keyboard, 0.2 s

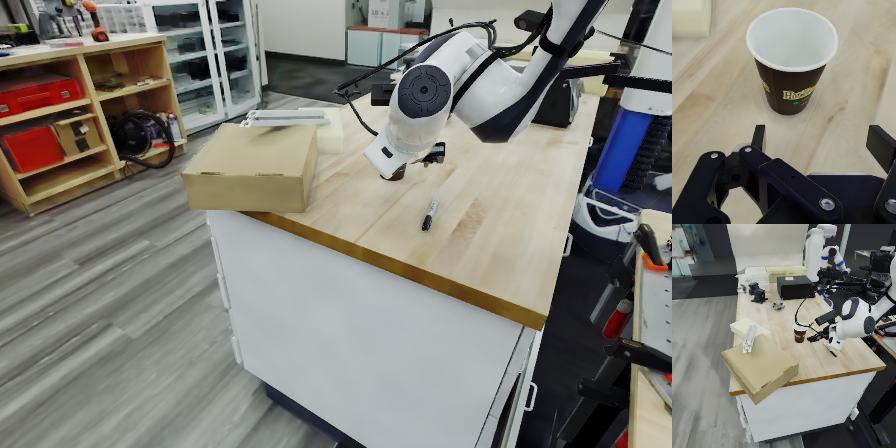R 149 356 775, 10 64 76, 99 -1 -12, 87. Camera 437, 0 56 83, 100 0 0

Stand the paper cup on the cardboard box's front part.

> a8 r1 w6 i8 q2 l1
